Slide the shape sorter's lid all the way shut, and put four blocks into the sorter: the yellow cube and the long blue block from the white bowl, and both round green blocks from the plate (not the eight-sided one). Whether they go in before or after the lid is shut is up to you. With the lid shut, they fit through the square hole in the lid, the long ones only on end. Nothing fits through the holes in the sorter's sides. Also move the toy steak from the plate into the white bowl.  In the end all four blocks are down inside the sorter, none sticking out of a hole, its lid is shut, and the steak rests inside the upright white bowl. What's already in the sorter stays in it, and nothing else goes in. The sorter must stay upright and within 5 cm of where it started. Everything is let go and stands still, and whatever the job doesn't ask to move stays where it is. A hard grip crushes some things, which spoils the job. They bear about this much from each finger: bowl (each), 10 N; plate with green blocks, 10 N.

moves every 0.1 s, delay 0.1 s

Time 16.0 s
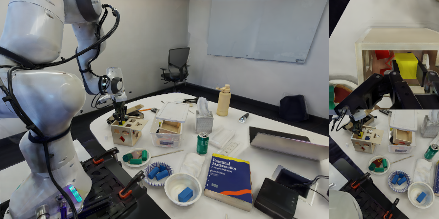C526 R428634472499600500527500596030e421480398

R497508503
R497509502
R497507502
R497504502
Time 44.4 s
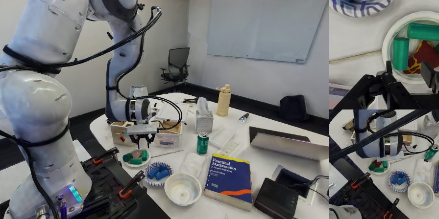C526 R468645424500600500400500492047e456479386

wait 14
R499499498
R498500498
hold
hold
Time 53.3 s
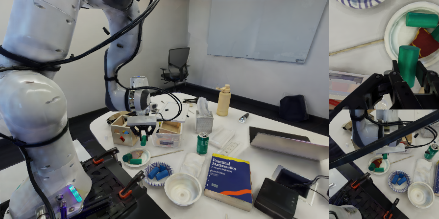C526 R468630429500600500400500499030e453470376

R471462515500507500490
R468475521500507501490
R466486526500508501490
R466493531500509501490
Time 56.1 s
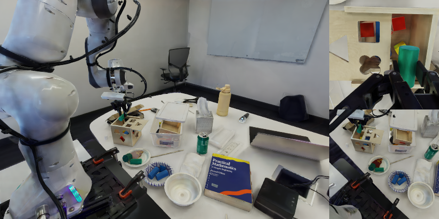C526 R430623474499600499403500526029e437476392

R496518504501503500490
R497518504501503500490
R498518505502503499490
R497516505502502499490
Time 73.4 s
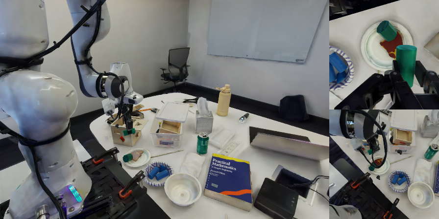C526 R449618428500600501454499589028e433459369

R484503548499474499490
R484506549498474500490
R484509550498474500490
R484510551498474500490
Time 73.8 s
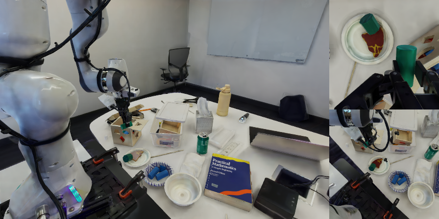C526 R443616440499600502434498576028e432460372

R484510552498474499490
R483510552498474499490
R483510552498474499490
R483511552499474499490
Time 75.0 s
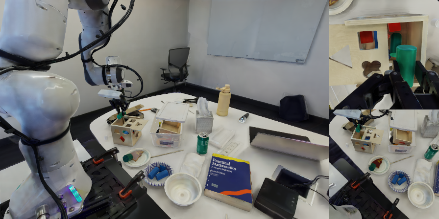C526 R428619473499600501405498533028e434472388

R501517511499495499490
R503516509499495498490
R503516508499496498490
R503516508499496498490
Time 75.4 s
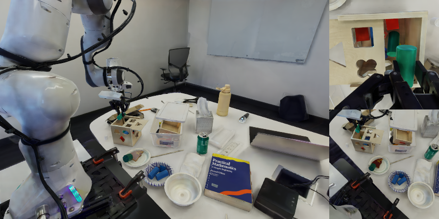C526 R428621473498600501405498531028e434474391

R504517508499496498490
R504517509500496498490
R506518508500496498490
R507519508500497498490
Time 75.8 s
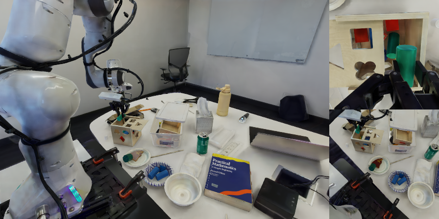C526 R428623473498600500405498531028e434475392

R507517509500497498490
R507518509501497498490
R507518509501496498490
R507517509501496498490
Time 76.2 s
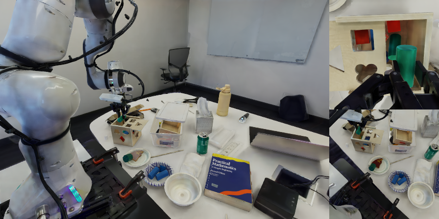C526 R428625473498600499405498531028e435476393

R506515509501496498490
R505513510501496498490
R505511510501496498490
R505510509501496498490
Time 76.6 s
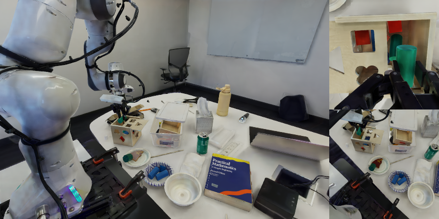C526 R429627473498600499405498531028e435477394

R505510509501496498490
R504510508501497498490
R502508506
R501504503
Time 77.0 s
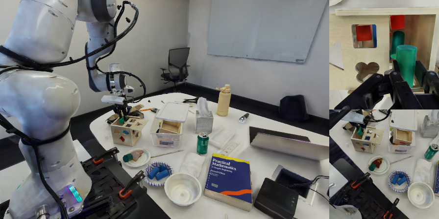C526 R430629475500600500404500529028e435479395

hold
hold
R501497499
R500498499
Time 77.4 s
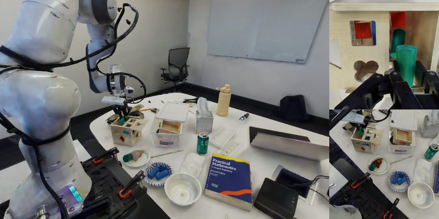C526 R430630475500600500404500528028e435480396

R500498498
R500498498
R500498498
R500498498
R500498498
R500498498
R500498498
R500498498
R500498498
R500499497
R500500497
R500500497
R500500498
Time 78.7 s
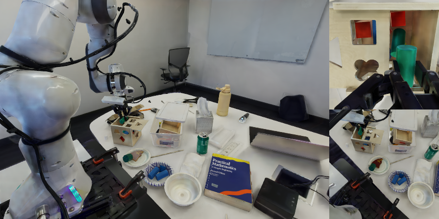C526 R430629475500600500404500528029e435480396

hold
hold
hold
R500500500500500500514
R500500500500500500514
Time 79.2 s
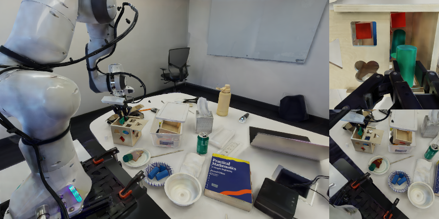C526 R430629475500600500404500528029e435479396

R500500500500500500514
R500500500500500500507
hold
hold
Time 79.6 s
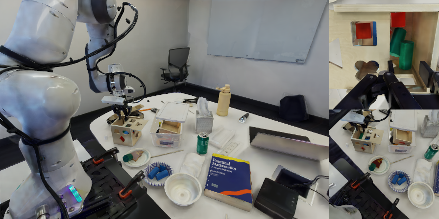C526 R430629475500600500404500528043e435479396

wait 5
R510492496
R519484491
R532484486
R540485481
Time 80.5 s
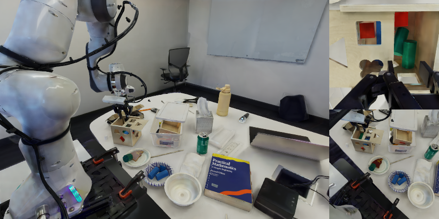C526 R434627474501600500404500529042e436478394

R543491478
R542495477
R540498478
R539499480
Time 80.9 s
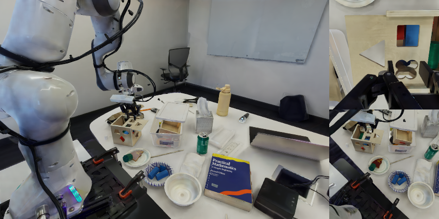C526 R449625467501600499404501529042e441475389

R539499482
R539499483
R540498483
R540498483
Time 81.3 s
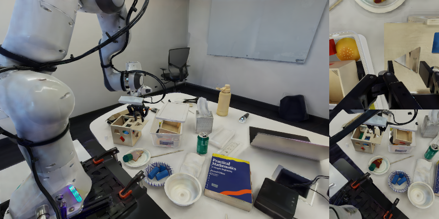C526 R462625461501600498404501529042e446473386

R540498483
R538499485
R527499490
R518502495
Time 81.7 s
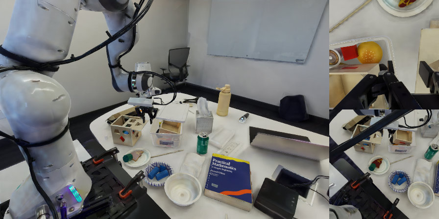C526 R474625455501600498404502529042e451473383

R512504499
R506508501
R504513503
R502517504
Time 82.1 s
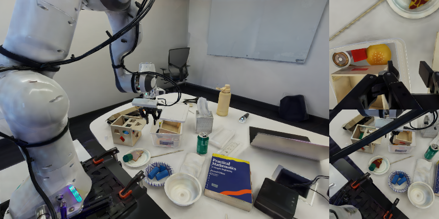C526 R477625453501600498404502528042e452473382

R501520505
R501519506
R501518507
R501517508
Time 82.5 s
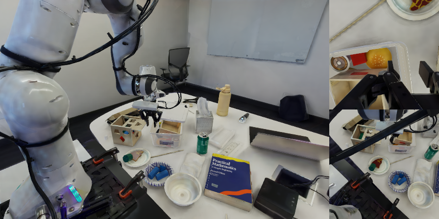C526 R477629452500600499404501529042e453475383

R501516509
R500516510
R500515511
R500513511
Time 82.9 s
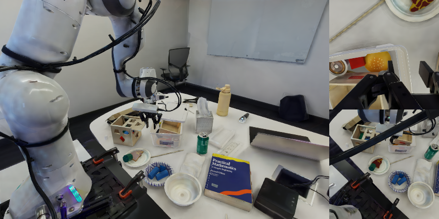C526 R476631451500600499404500529042e454476384

R502510512
R503508512
R504507512
R504508511
R503508511
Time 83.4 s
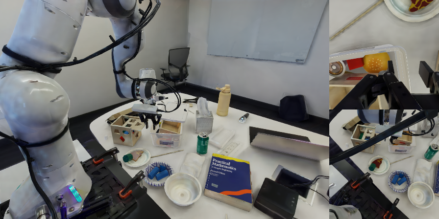C526 R476632452500600499404500529042e454477385

R502507509
R501506507
R501503504
hold
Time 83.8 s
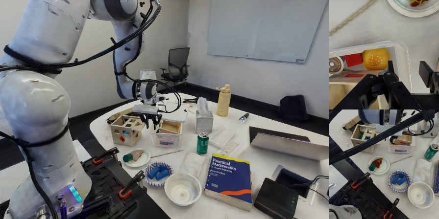C526 R477634454500600500404500528042e455479386

hold
R500498499
R499498499
R499498498
R499498498
R499498498
R499498498
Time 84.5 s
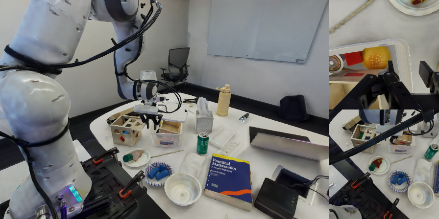C526 R477634455500600500404500528042e455479387

R499498498
R499498498
R499498498
R499498498
R499498498
R499498498
R499499498
R499499498
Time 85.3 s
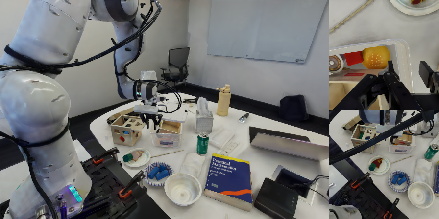C526 R477634455500600500404500528042e455479387

hold
hold
hold
hold
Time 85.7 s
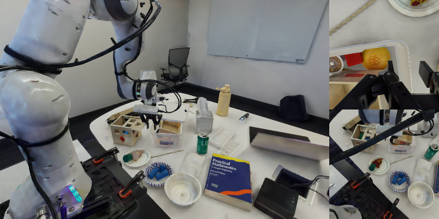C526 R477634454500600500404500528042e454479387

hold
R492501503
R484501505
R477500507
R472500509
R471500510
R472500509
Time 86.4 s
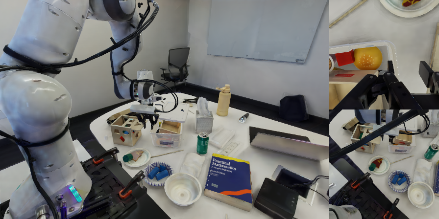C526 R470634456500600500403500526042e452479388

R480500507
R482499506501503500500
R485499506501503500500
R485500505500503500500
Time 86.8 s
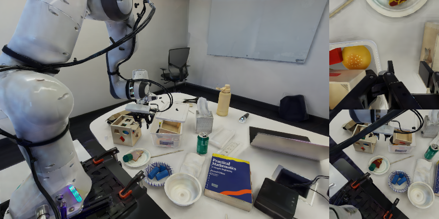C526 R465634458499600500403499526042e450478389

R486500505
R486500505
R487500505
R487500505
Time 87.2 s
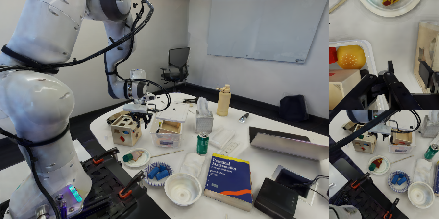C526 R462634459499600500403499526042e448478390

R489500504
R490500503
R491500503
R492500503
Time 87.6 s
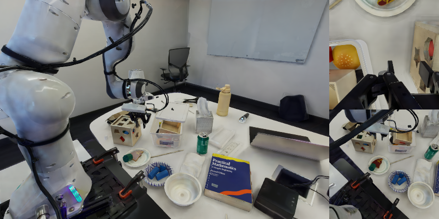C526 R460634459499600500403499526042e447478390

R494500502
R495500502
R496500502
R496500502
R496500502
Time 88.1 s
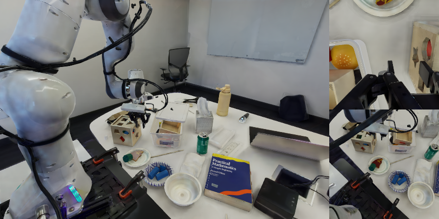C526 R459634459499600500404499527042e447478391

R496500502
R497500501
hold
hold
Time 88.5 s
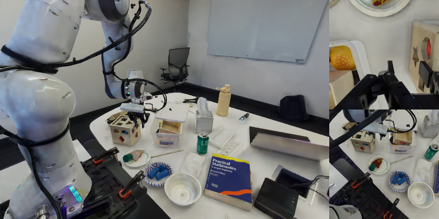C526 R458634460499600500404499528042e447478391

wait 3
R511491495
R520482489500501500500
R521479476501508501500
R518480464501514503500
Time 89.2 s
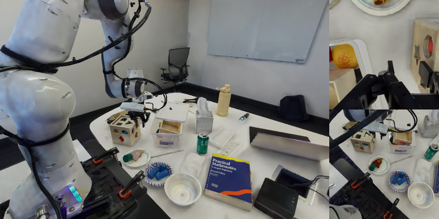C526 R461631459500600501405500531042e447476388

R506487454502518504500
R495492452503520505500
R487499452503521505500
R485502452503522505500
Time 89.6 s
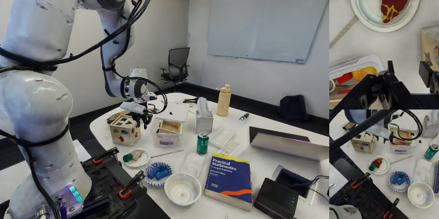C526 R463629446496600502413496549042e448471382

R486507454503522504500
R488510456504521504500
R493507470503515503500
R495512476502509502500
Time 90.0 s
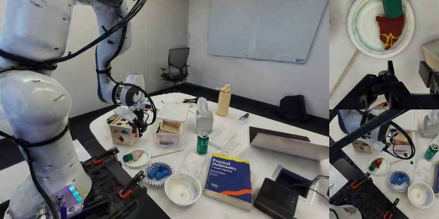C526 R458632433493600505425492565042e448470380

R497514483502504501500
R497518486502502501500
R499516490
R501518493
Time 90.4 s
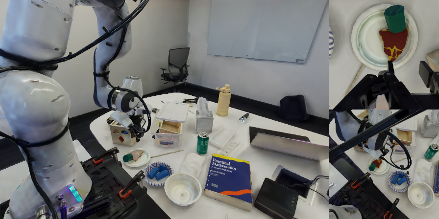C526 R456635428493600506427491567042e450471380

R503518497
R504519498
R504518499
R504518500
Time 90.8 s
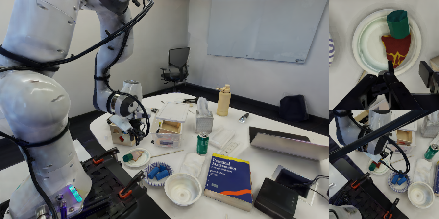C526 R456639426492600506428490568042e451473382

R504517502
R504517503
R504516504
R505513505
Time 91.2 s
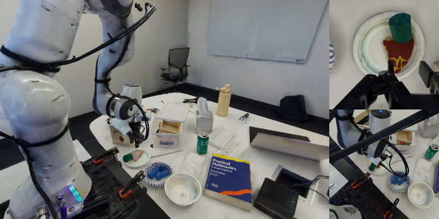C526 R455641424492599506428490569042e453475384

R505511506
R506509506
R506508506
R506508506
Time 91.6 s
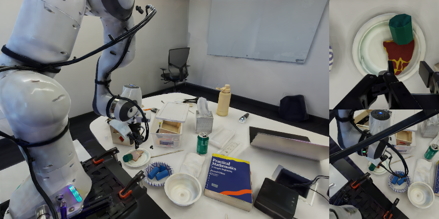C526 R455642424492599506428490569042e453477385

R506507506
R505507505
R503506503
R502504501
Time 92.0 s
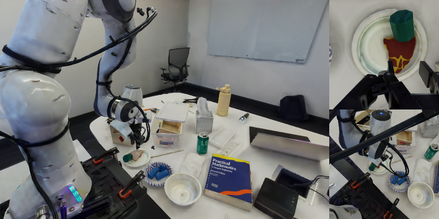C526 R456644426492599507427490568042e454478386

hold
hold
R500498500
R500497500
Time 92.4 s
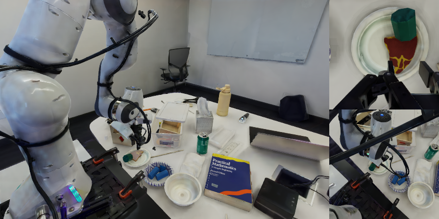C526 R457645426492599507427490568042e454479387

R499497500
R499497500
R499497500
R500497499
R500497499
R500497499
R500498499
R499498499
R499499498
R499499498
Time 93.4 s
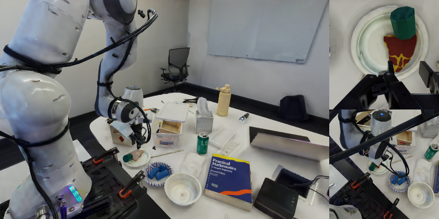C526 R457644426492599507427490568042e454479387

R498500497
R498500497
R499500498
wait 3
R499505500500501500531
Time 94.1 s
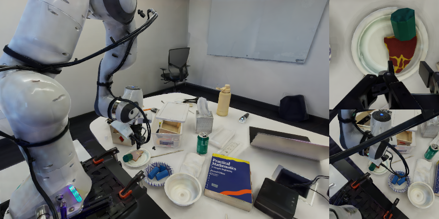C526 R457644426492599507427490568042e454479387

R499511500500501500531
R498516500500501499528
R498521501500500499519
R498525502500500499510
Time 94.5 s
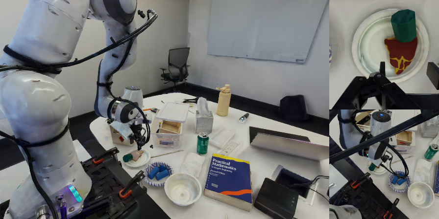C526 R456646425492600506427490568072e454480388

R499528504
R502531506
R503532508
R504528508
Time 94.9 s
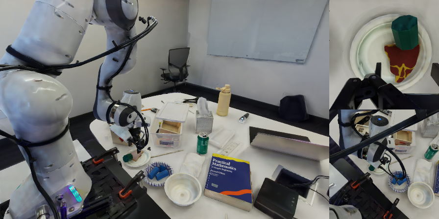C526 R455650424492600505427491568074e454483391

R504527508
R504525508
R504523508
R503522507
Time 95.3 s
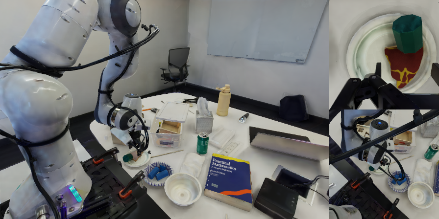C526 R454655425492600505428490568074e455488394

R503522507
R503521506
R504520506
R504520506
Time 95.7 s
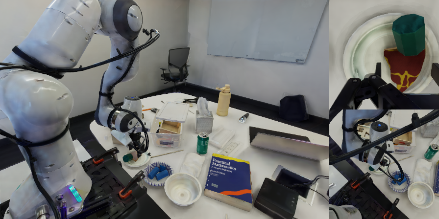C526 R454657425492600505428490568074e456490395

R504517506
R504515505
R504513505
R504512505
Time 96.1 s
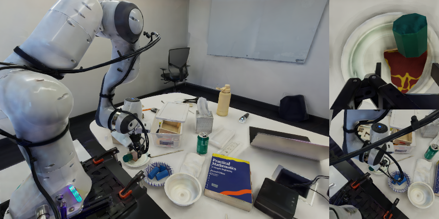C526 R454659425492600506428490568074e456492396

R504511505
R504511505
R503511504
R502508502
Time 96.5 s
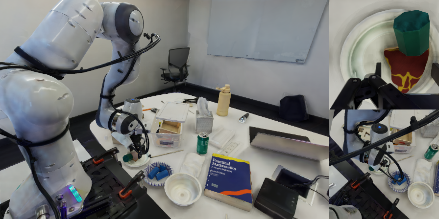C526 R455661426493600506427491568074e456493397

R501505501
hold
hold
R500497500
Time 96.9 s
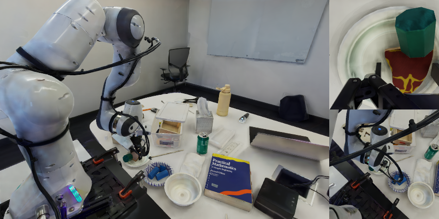C526 R455662427493600507427491568074e456496398

R500497500
R499497500
R499497500
R499497500
R499497499
R499497499
R499497499
R499498499
R499498499
R499499498
R499499498
R499499497
R499499498
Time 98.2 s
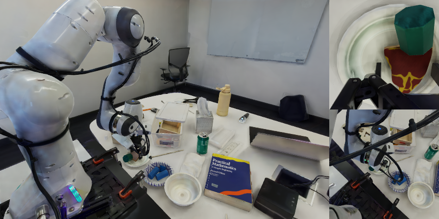C526 R455662427493600507427491568074e456495398

hold
hold
hold
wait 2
R500500500500500500460
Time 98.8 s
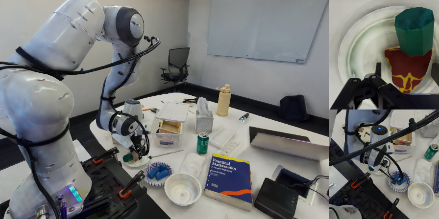C526 R455662427493600507427491568074e456495398

R500500500500500500460
R500500500500500500460
R500500500500500500460
R500501500500500500460
